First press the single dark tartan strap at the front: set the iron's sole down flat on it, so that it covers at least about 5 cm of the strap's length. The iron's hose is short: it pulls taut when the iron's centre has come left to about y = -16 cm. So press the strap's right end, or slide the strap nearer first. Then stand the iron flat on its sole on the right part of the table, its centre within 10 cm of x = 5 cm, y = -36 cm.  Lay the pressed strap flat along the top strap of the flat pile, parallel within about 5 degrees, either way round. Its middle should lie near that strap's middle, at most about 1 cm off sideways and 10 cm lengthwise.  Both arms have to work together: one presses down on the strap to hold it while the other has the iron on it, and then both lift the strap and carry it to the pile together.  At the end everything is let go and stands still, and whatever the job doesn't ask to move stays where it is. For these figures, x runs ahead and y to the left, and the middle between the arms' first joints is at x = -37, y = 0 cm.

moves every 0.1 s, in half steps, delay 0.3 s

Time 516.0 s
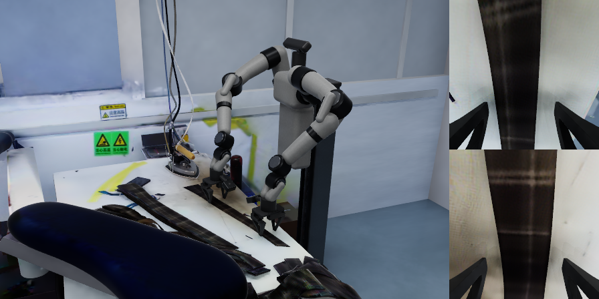C521 R491709652500600501419501442071e507598710 L538710590501600502584498554062e594593604

R502510494 L490504486
R502506494497496501460 L490502486495500502460
R501504496497498501460 L490502486495500502460
R501500496497498501460 L495502490497500501460
R501500496498498499462 L497502490497500501465
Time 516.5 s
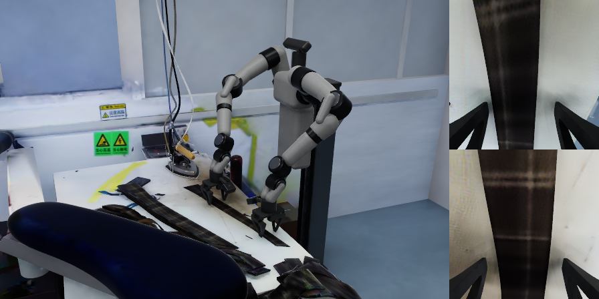C521 R491711652500600501419500442065e508600710 L538711590501600501584499554055e594594604

R506500496498498499479 L497502490497500501465
R503500497500498500495 L498502489497500501465
R503500497 L499502491
L500502489
L500502489
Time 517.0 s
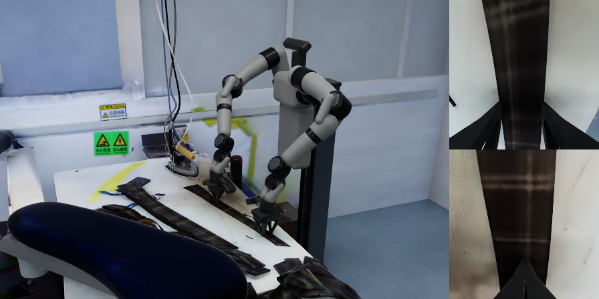C521 R491711651500600500419500441000e508600710 L538711589500600501584499554037e594594604

L500500489
L500502489
L500502489
L500502489
L500502489
L500502489
L500502489
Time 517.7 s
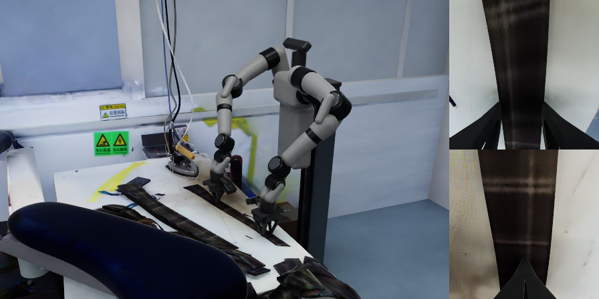C521 R491711651499600500419499441000e508600710 L538711589500600501584499554037e594594604

L500502489
L500500489
L500502489
L500502489
L500500489
L500502489
R500500500500500500540 L500502489
R500500500500500500540 L500502489
R500500500500500500540 L500502489
R501500503500500500537 L500502489
R502500501500500500524 L500502489
R499500502500500500512 L500502489
L500502489
L500502489
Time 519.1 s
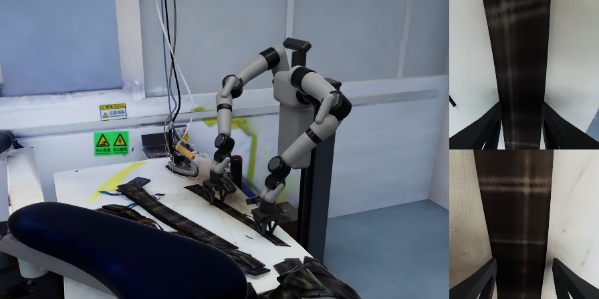C521 R491711651499600500420499441058e508600710 L538711589500600501584499554037e594594604

L500502489
L500502489
R502504501 L499502491
R504508501 L500502496
R504508501 L499502497
R501506503 L499502502
R501506503500500500460
R501506503500500500460
